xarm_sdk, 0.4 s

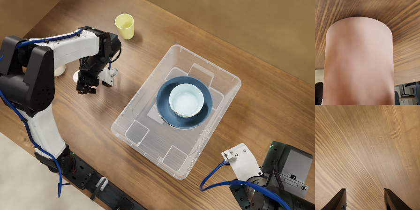R 257 -240 203, 22 -13 -97, 84 -48 25, 40. L 266 392 63, -38 47 -80, -80 -59 3, 94. Camera 155 -39 755, 25 19 -95, 55 -83 -2
right.set_servo_cartesian([256.6, -240.2, 202.7, 165.3, 0.2, 59.9])
right.set_gripper_position(358)
left.set_servo_cartesian([265.7, 392.4, 63.0, 178.0, 37.0, -54.8])
left.set_gripper_position(848)

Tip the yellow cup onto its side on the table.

right.set_servo_cartesian([256.7, -240.3, 202.9, 165.3, 0.3, 59.9])
right.set_gripper_position(360)
left.set_servo_cartesian([307.8, 378.1, 131.8, 182.2, 6.0, -38.0])
left.set_gripper_position(850)
